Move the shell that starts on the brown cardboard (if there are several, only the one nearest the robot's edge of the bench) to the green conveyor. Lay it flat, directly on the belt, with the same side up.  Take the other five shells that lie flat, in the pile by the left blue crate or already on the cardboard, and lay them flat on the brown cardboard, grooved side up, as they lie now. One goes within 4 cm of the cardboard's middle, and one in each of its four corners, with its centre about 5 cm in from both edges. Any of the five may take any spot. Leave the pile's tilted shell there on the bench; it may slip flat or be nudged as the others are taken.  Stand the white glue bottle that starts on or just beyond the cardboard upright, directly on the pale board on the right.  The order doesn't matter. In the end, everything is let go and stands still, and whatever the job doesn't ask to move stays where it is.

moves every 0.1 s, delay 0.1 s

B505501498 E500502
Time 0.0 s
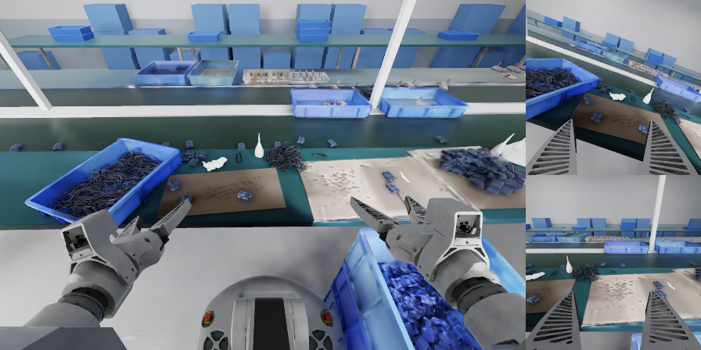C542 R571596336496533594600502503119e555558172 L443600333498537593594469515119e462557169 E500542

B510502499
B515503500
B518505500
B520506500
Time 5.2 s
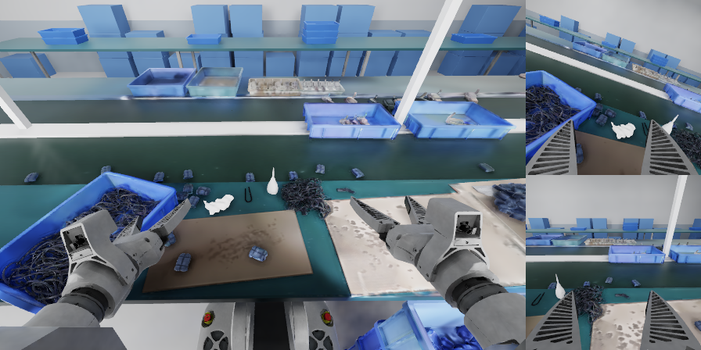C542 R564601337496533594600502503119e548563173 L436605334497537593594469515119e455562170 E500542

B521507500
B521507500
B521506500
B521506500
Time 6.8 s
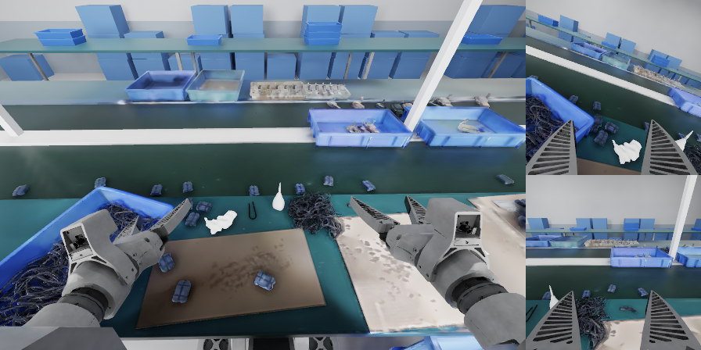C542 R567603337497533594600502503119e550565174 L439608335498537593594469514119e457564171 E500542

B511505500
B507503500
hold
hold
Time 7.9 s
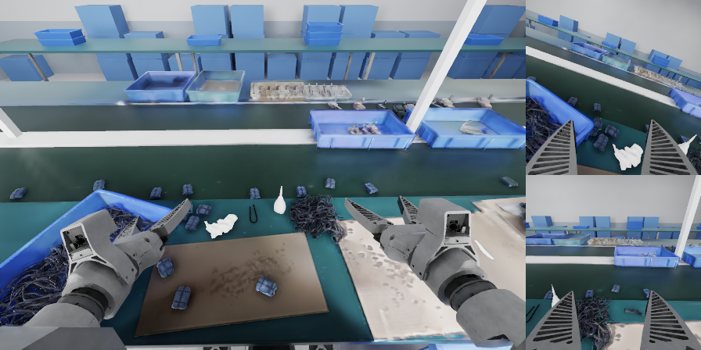C542 R561602338493536593600501507114e550565176 L438603336499537593594469513119e454559172 E500542

R473519513497491499490
R472518513497491499495
R472518514498491499492
R473518514498491498495
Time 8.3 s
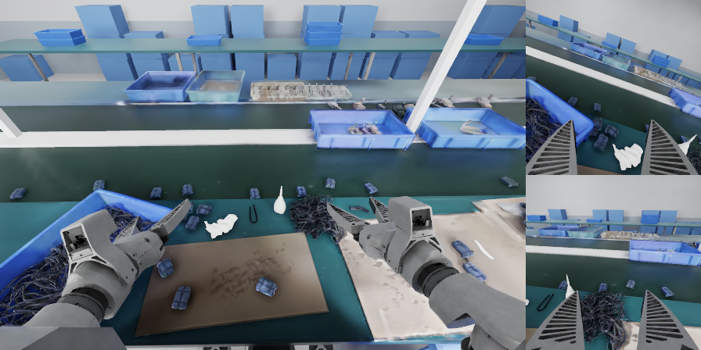C542 R552609342484539591599501517103e555573181 L438603336499537593594469513119e454559172 E500542

R474519513497492498492
R473518513497492498494
R474518514497491498491
R474518514497491499494
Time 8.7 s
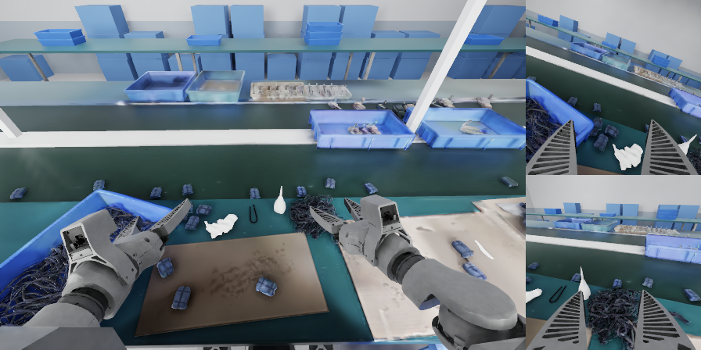C542 R541617347474543586596500528092e560582189 L438603336499537593594469513119e454559172 E500542

R476516513497492499492
R478514511497492499495
R482512509497491498492
R484510508497491499495
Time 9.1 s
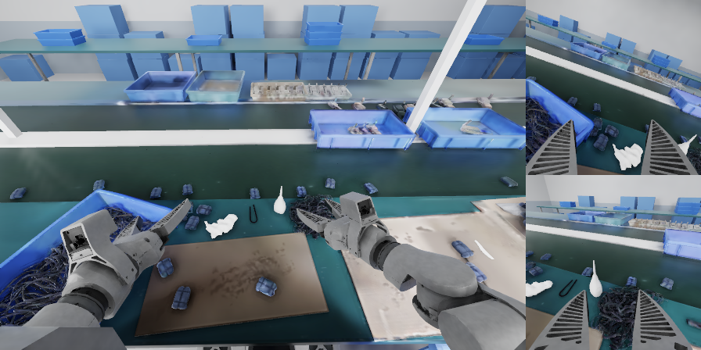C542 R531624351464548580591500541079e565590200 L438603336499537593594469513119e454559172 E500542

R491505505499495499500
R495504505499495499494
R492506504497493499494
R496503504498496499500
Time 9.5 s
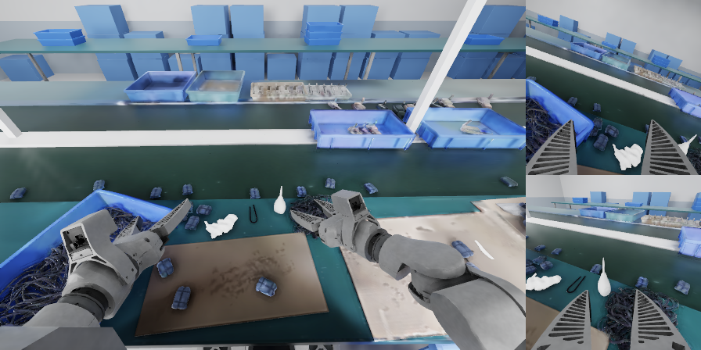C542 R527627352457551575587501549071e570593206 L438603336499537593594469513119e454559172 E500542

R497502504499495499500
R495504503498493499500
R499503504498496498500
R499502503498495499500
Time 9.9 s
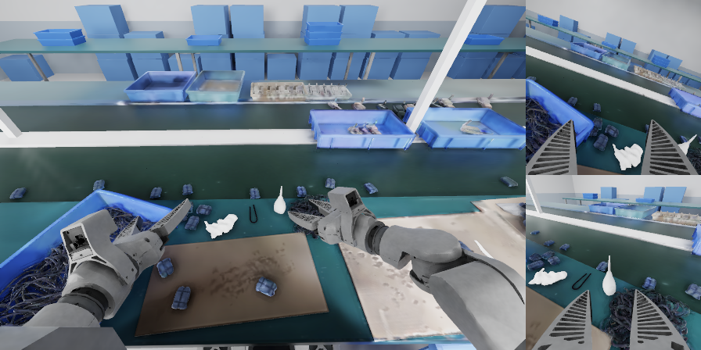C542 R526628353453553571584501555071e574595212 L438603336499537593594469513119e454559172 E500542

R496502502497493499500
R500502503498496498500
R500501503498495499500
R497503502497493499500
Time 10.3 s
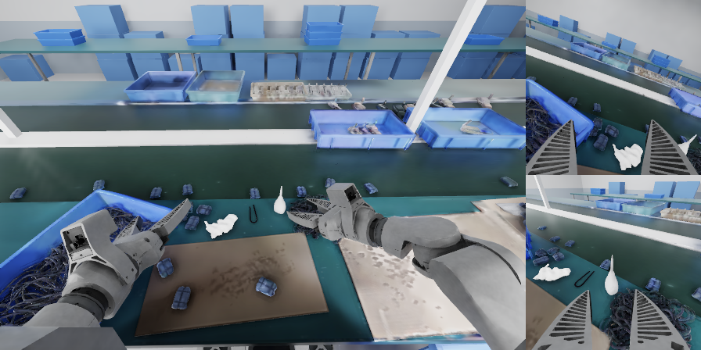C542 R524629353447555564579503562071e578597219 L438603336499537593594469513119e454559172 E500542

R499502504498494498500
R498501503499496499500
R499501502
hold
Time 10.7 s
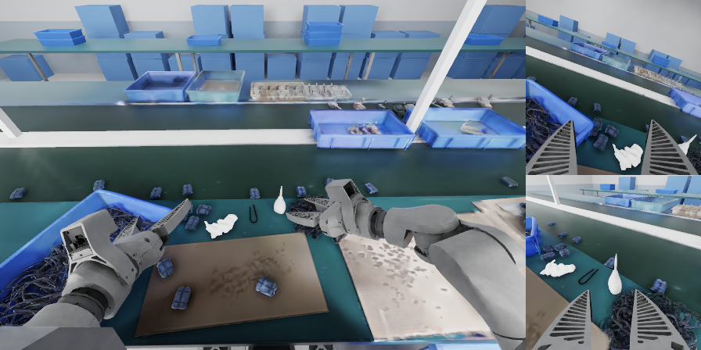C542 R524630354445557560575503566071e582597224 L438603336499537593594469513119e454559172 E500542

hold
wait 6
R493508508
R487515517
R488514526
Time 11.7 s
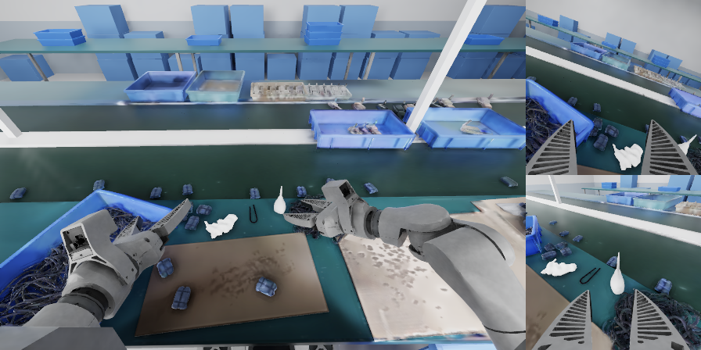C542 R520634356444558559574504567071e581598227 L438603336499537593594469513119e454559172 E500542

R488512528
R494505519
R495503515
R493506516
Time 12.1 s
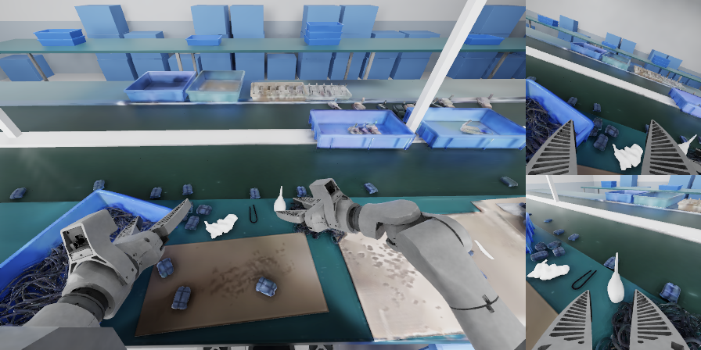C542 R516639363444558559574504567071e578600233 L438603336499537593594469513119e454559172 E500542

R495503512
R497502511
R495504511
R497502510
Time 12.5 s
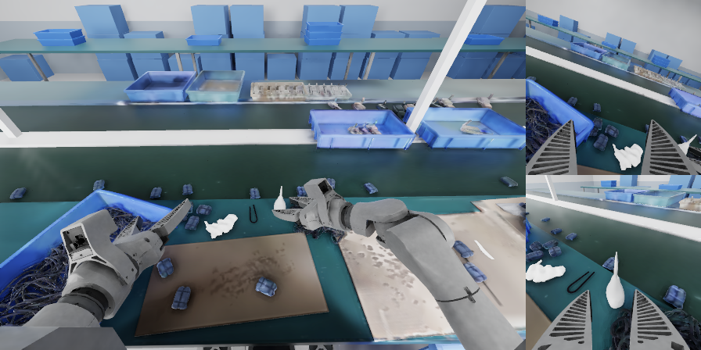C542 R514641366444558559574504567071e577601236 L438603336499537593594469513119e454559172 E500542

R498500509
R497501509
R498500507
R498500507
